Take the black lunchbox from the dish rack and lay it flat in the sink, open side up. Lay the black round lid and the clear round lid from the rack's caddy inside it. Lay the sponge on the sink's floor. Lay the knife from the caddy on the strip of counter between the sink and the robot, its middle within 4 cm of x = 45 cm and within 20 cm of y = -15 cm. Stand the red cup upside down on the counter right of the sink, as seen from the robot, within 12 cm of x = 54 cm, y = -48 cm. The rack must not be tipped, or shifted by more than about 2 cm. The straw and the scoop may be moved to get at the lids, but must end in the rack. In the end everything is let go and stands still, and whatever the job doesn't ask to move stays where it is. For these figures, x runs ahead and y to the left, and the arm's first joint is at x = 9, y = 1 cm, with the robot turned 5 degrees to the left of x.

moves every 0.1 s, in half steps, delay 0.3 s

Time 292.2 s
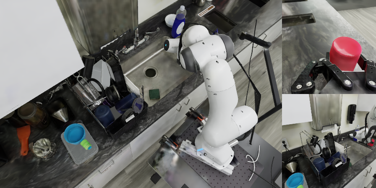C563 R611789492582547532536501407066e568672389

R510512502500504494490
R512512502500504494490
R512512502500504494490
R510512500500504494490
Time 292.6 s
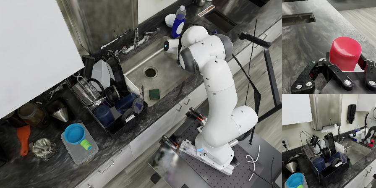C563 R611790492582546532536501407066e568673390

R506510500
R502506500
hold
hold
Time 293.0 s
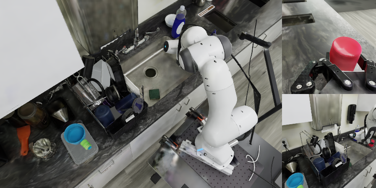C563 R612791492584544532535500406066e567675391

hold
hold
hold
hold
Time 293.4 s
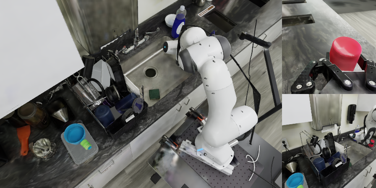C563 R612792493585543531535500406066e567676391

hold
hold
hold
hold
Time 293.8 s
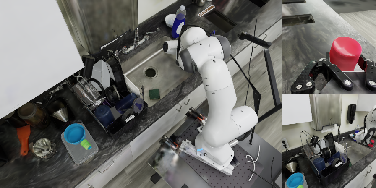C563 R612792493585543531535500406066e567676392

R500496498500500502522
R500496498500500502522
R500498498500500502522
R500500496500500502516
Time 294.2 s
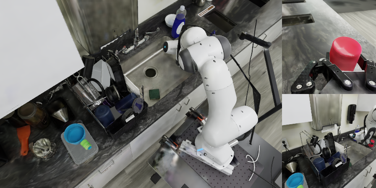C563 R612792493585543531535500406066e567676392

R500502496498500500508
R500504494
R500504494
R502504496
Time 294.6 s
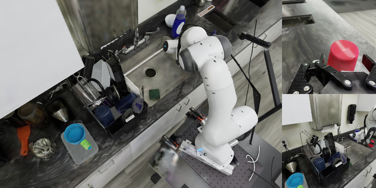C563 R612791493584544531534500406088e568676391

hold
hold
hold
hold
R462474486
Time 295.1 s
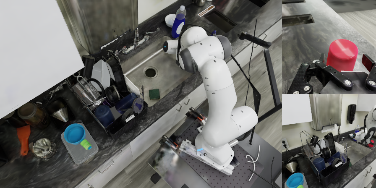C563 R612792493584544531534500406088e567675391

R422448471
R402436459500506506500
R399432451500510510500
R409438447500514514500
R442458457500512510500
R453468453500518518460
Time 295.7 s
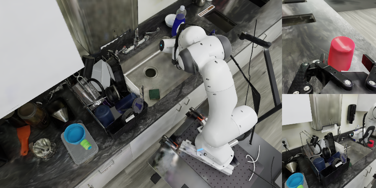C563 R605788491584545531534500406088e566673389

R451476447500526526460
R445478441500532534460
R441476441500534538466
R441476441500536540475
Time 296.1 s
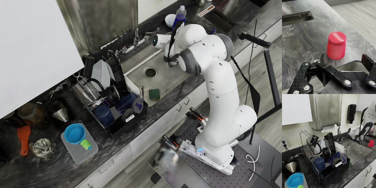C563 R591780484581553525527504404081e565665383

R445478441500536540484
R445480441500538540494
R445482441500538540500
R445482441500538540500
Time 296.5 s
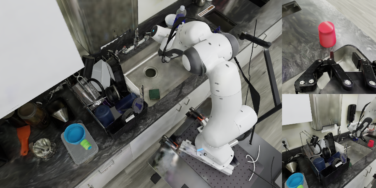C563 R581778477572568512509508401045e568660380

R443482441500538540500
R441480443500540538500
R439480443500540538500
R437478445498542538500
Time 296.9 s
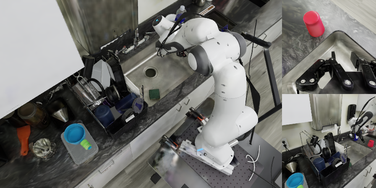C563 R573775470559581501492507401042e571655377

R437478445494544536500
R437476447492544536500
R437474447488544534500
R437470449484544532500
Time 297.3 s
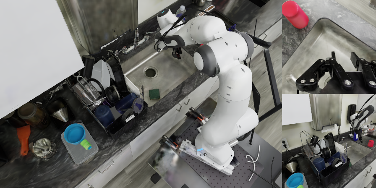C563 R563772462541591490473501404042e575650373

R435468449482544530500
R435466453480544530500
R433466455478544528500
R432464459474544528500
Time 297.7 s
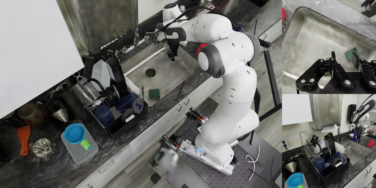C563 R551767454516596477453487412042e579647370

R432462463470544526500
R432460467468542526500
R432458473466540524500
R432456477464540524500
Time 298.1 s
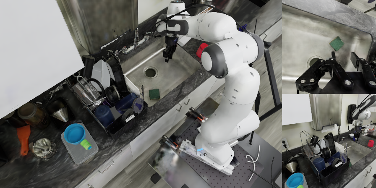C563 R541762446495594465441469426042e581645368

R432456479462538522500
R430458483462538522500
R428462485460536522500
R426464487458536522500
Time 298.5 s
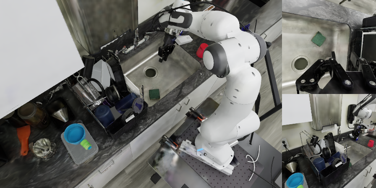C563 R531755440474585453435449444042e582645369

R424464489458536522500
R420464491458536522500
R418462493458536522500
R442476497468526514500
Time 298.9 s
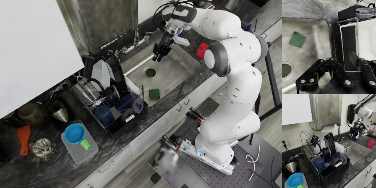C563 R521748435458573446435434462042e584645369

R442478497468524514500
R434474495466524514500
R438478497468524512500
R434478499470522512500
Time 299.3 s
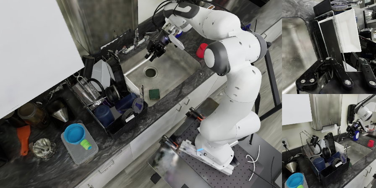C563 R509741433441557443440422485042e584646371

R428476503472522510500
R420474507470522512500
R440486509476516506500
R438490513480516504500
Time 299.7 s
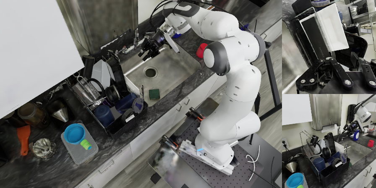C563 R498735431430543443447415502042e583647371

R438494517482514502500
R436494521482514502500
R438500525484514500500
R452508527488512498500
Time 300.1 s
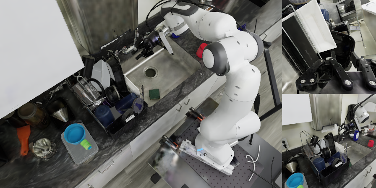C563 R488729430424533444453413513042e582647372

R458510530488510498500
R462510530490510498500
R464512532490510498500
R466512530490510498500
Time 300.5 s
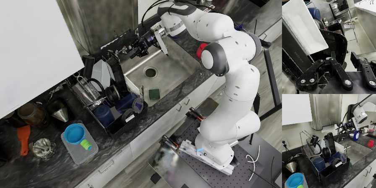C563 R481726429421528445456412519042e581648372

R466514530490508496500
R468514528490508496500
R468514528492508496500
R470516528492508496500
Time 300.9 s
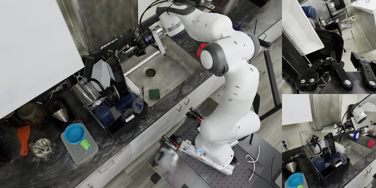C563 R478724429419525446458412522042e580648372

R476518528492508496500
R480520528492508496500
R484520528494506494500
R486522526494506494500
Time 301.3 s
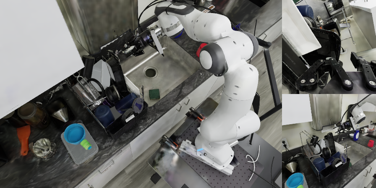C563 R475723430419524447459412523042e580649373

R486522526494506494500
R486522526494506494500
R488520522494504496500
R492514516
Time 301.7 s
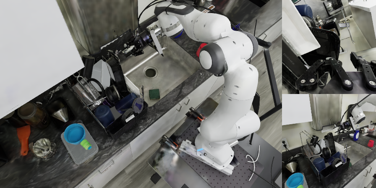C563 R475723430418523447459412524042e580649373

R496508510
R500502506
R502496502
R504494498
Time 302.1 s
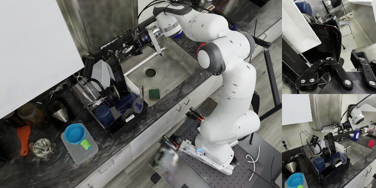C563 R473726433418524448458413527042e578651375

R504494496
R504496494
R504496494
R504496494
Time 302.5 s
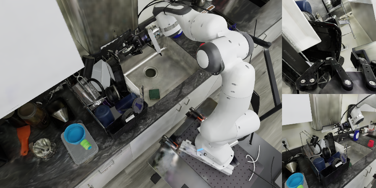C563 R473726434418524449458414528042e578652376

R504496494
R504496494
R504496494
R484502482
R464510468
R446516457
R442520457
R450522467
R460520478
R468518484504504498500
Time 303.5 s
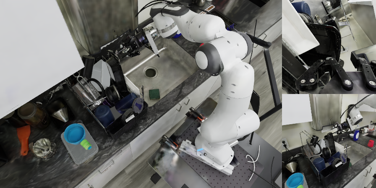C563 R468726430418523447458414528042e576652375

R474518488504504500500
R476516490
R480516492
R482516492
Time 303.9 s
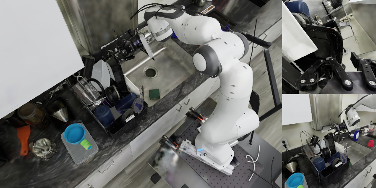C563 R462728426419523447457414527042e574652374

R480516492
R480516492
R480518492
R484516496
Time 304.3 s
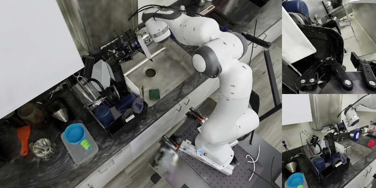C563 R460728424419524447457414527042e573651373

R490516500
R492514502
R494514502
R494514502
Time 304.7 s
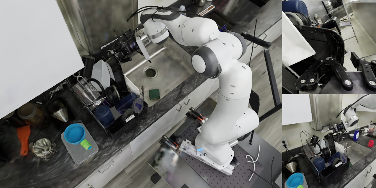C563 R458729422419524447457414527042e572651373

R496512502
R498508502
R500504504
R500502504
